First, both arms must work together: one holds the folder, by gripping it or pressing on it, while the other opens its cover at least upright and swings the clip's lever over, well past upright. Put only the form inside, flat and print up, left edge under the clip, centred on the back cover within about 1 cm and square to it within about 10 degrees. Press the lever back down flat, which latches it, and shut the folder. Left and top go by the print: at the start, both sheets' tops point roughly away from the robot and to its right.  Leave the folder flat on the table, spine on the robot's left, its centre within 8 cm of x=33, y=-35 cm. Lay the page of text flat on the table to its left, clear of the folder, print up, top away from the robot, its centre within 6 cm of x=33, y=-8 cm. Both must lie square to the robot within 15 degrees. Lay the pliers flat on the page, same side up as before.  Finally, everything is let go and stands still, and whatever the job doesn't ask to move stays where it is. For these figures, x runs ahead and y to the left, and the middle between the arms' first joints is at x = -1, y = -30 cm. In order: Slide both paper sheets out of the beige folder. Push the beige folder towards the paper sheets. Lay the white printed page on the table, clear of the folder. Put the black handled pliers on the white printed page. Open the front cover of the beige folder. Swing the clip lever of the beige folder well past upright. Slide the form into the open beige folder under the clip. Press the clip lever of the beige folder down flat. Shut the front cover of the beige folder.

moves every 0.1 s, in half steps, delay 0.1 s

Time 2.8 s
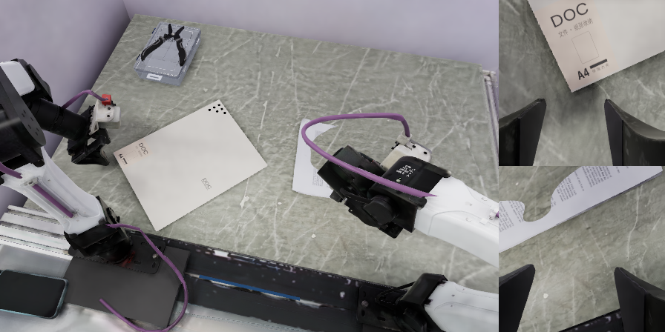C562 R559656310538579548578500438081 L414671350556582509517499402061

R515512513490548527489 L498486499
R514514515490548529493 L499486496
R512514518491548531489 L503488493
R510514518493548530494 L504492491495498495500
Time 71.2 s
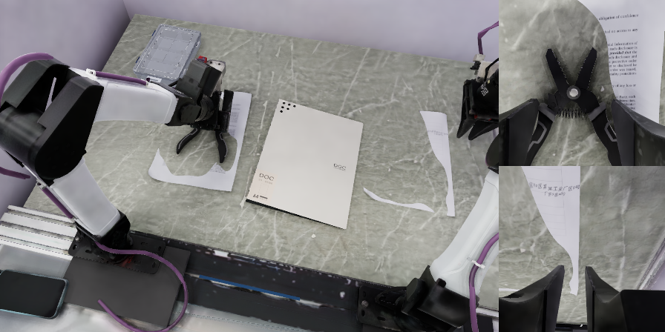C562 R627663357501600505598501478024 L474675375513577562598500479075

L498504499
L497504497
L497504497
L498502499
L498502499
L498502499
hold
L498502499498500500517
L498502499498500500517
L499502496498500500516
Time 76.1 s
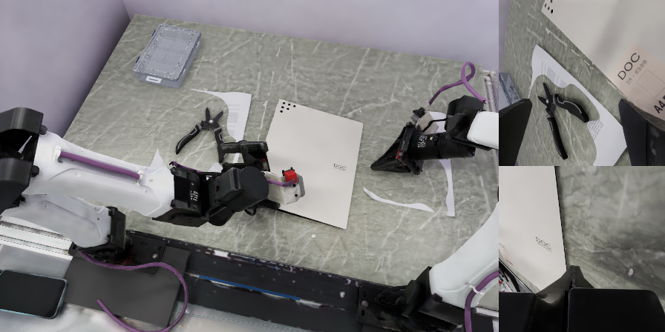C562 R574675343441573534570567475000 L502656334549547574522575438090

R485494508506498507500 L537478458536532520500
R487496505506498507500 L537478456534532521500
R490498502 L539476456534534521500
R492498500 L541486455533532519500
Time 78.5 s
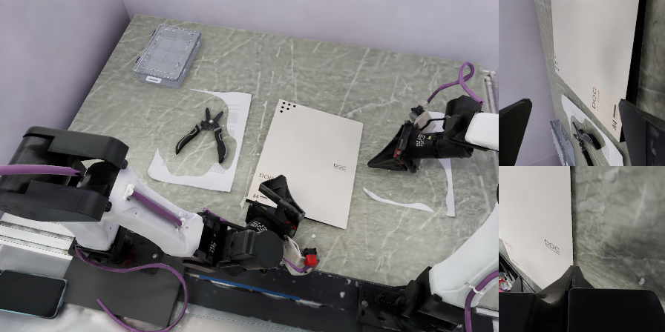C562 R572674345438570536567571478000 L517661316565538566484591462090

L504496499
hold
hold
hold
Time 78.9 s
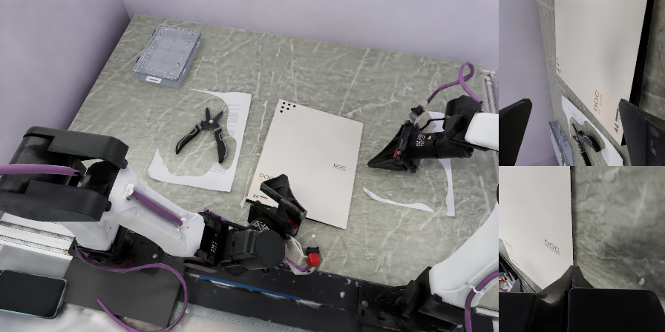C562 R572674345438570536567571478000 L517660316565538566486591462090

hold
L498512500
L498520500
L498526500
L498522500
L498520500
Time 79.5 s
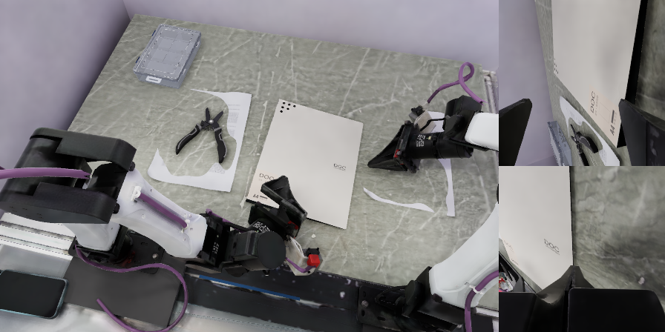C562 R572674345438570536567571478000 L518663316565538566485591462090

L496520501
L494524501
L492526502
L492522502
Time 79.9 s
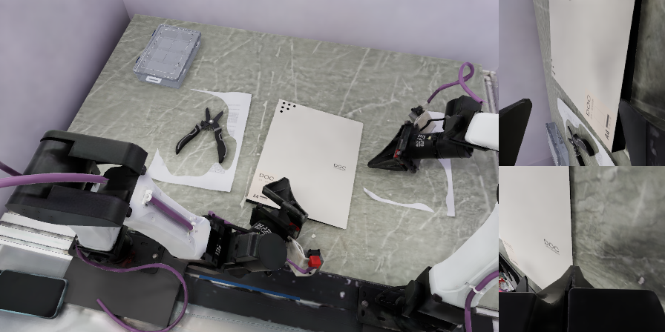C562 R572674345438570536567571478000 L519664316565538566486591462090

L490518502
L488514503
L486512503
L486514503
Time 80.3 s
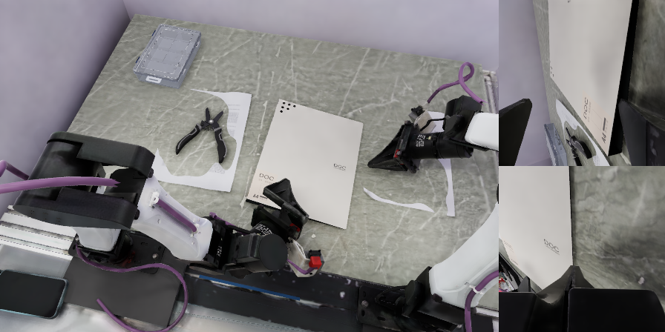C562 R572674345438570536567571478000 L519665316566537566487591462090

L486514501
L488512501
L494508499
hold
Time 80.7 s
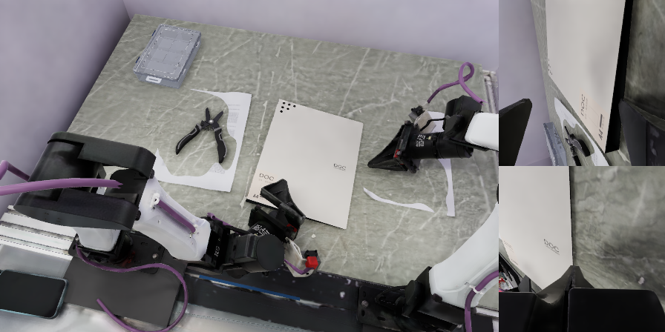C562 R572674345438570536567571478000 L518666316565538566486591462090

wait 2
L496500511500498502500
L494500520500494502500
L492500529500492502500
L490500535500490502500
L502502526500492502500
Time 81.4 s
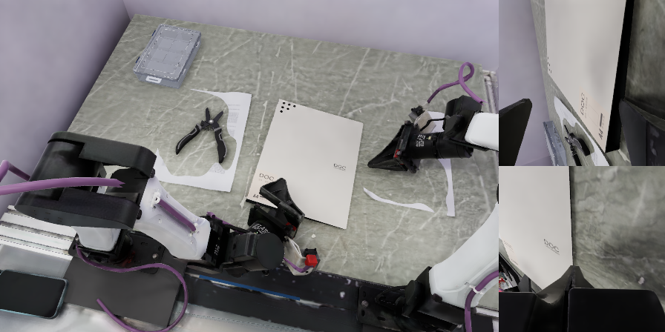C562 R572674345438570536567571478000 L517666318564538567486591462090

L517502512
L533504498
L546496493
L553492491
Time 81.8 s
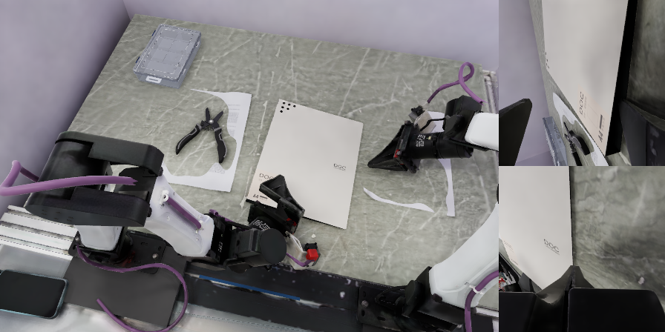C562 R572674345438570536567571478000 L517668320561538569486591462090

L553492488
L552492486
L554492485
L554494483
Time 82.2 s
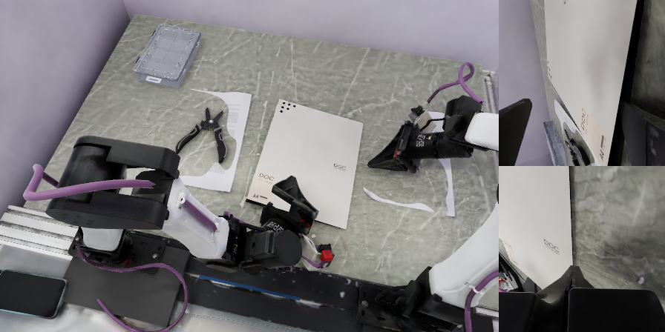C562 R572674345438570536567571478000 L525668319561538569487591462090

L554494483
L538494487
L525494492
L513494495
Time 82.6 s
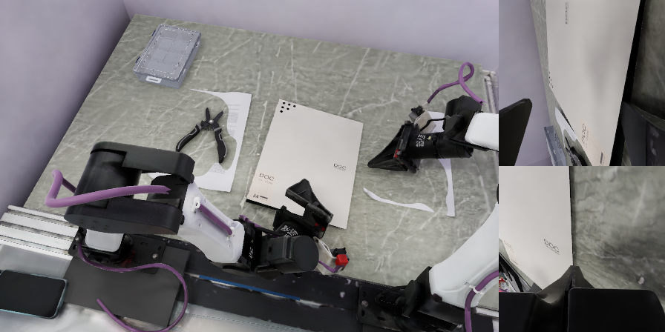C562 R572674345438570536567571478000 L530668317561538569487592462090

L511494495
L508472498500500500500
L502452500501500498500
L496430501505500497500
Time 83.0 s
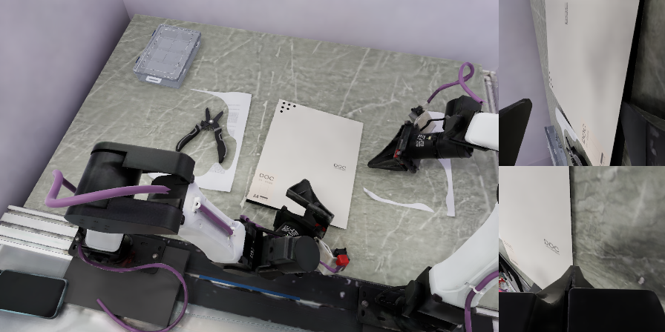C562 R572674345438570536567571478000 L530668317561538569486591462090

L493410504507500494500
R483504506 L497420503506500492500
R467508510 L497442505505500495500
R464510513 L497466505
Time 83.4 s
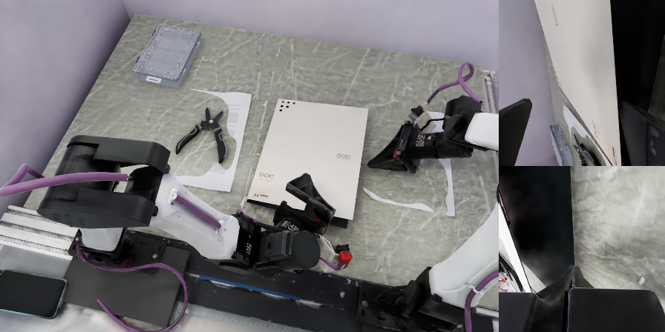C562 R572675344438570535567571477000 L530660317562537569488592462090

R465510517 L497476503
R476510520 L499476502
R482510521503504497500 L499474502
R482510519 L499474502
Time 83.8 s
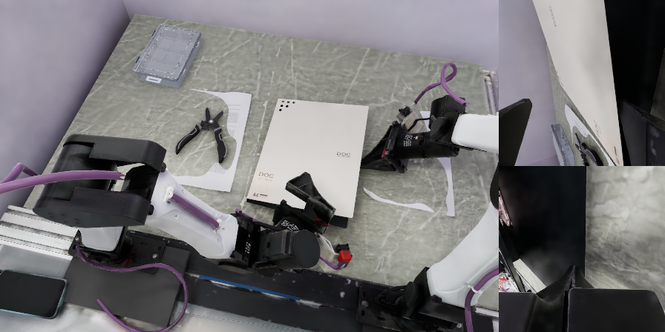C562 R566676345437570534567571477000 L529660317562537569487592463090

R488508517 L500478502
R493514514 L500484502
R498520511 L502494501
R500526508
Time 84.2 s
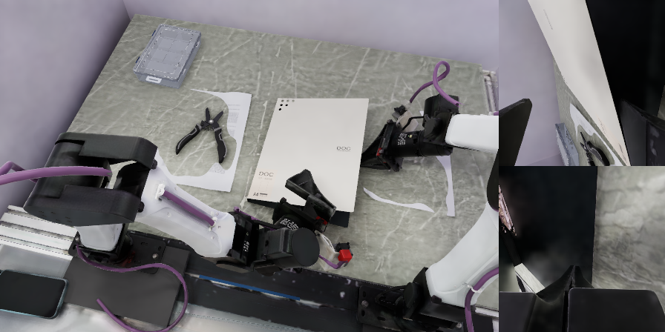C562 R564676346438570535567570477000 L529657318562535570488593464090

R500526508
R500524508
R497522507
R499522504
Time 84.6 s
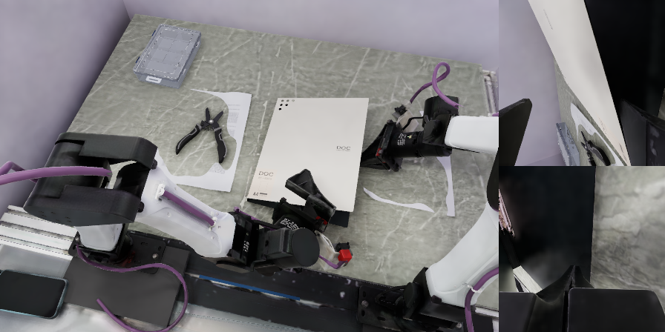C562 R564677347439570536567571478000 L529657318562535570488593464090

R499524502
R499524502
R498520500
R498512500
